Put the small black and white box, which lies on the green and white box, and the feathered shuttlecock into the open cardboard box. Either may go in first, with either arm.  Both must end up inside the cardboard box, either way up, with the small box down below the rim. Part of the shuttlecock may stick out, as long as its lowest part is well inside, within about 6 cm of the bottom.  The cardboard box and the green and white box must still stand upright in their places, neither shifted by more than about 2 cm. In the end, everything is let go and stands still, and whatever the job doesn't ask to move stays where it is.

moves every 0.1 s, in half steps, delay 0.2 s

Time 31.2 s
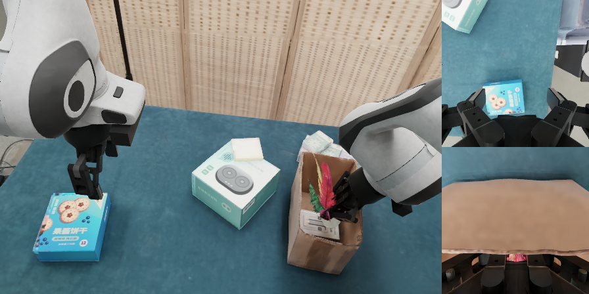C546 R562676367459591509478500402016e568538280 L449624350499600503491503400085e438543229

R492514517
R490510518
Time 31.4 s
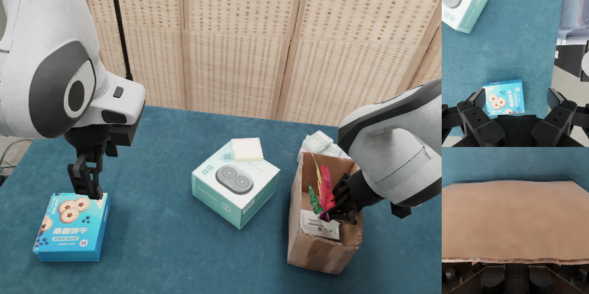C546 R562678367459591509478500402016e568539281 L449624350499600503491503400085e438543229

R492510520
R492510520
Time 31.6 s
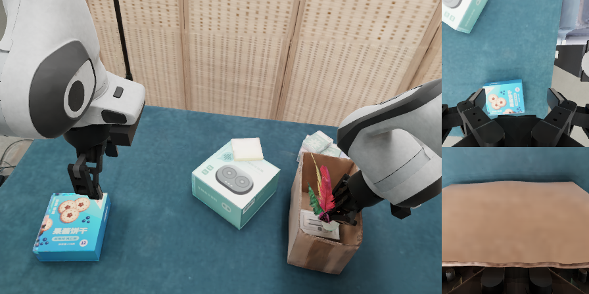C546 R562678367459591509478500402016e568539281 L449624350499600503491503400085e438543229

R493510516
R497510511
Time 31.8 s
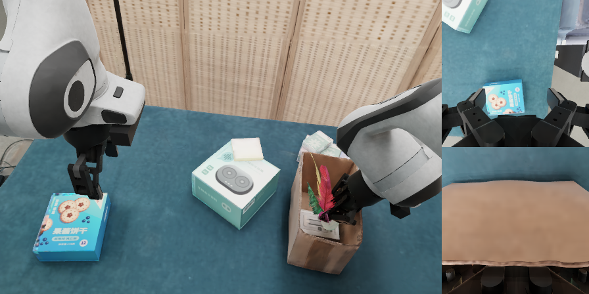C546 R561678368459591509479500402016e568539282 L449624350499600503491503400085e438543229

R500506506
R503502503
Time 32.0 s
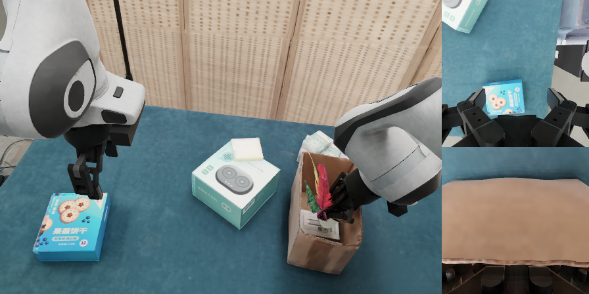C546 R560679369459591509480500402016e568539283 L449624350499600503491503400085e438543229

hold
R501496499
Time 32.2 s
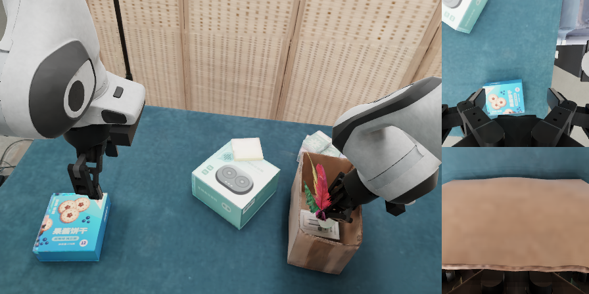C546 R560679370459591509480500402016e568540284 L449624350499600503491503400085e438543229

R503496497
R501496496
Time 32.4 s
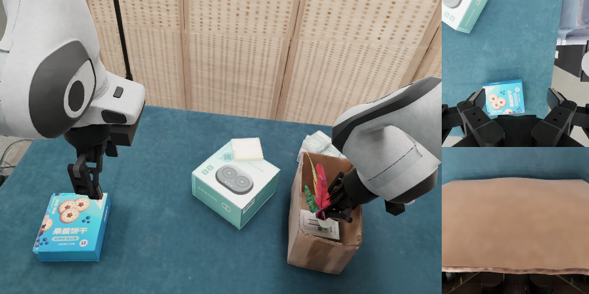C546 R561679370459591509480500402016e568540285 L449624350499600503491503400085e438543229

R501496496
R500496497
R499496496
R499496496
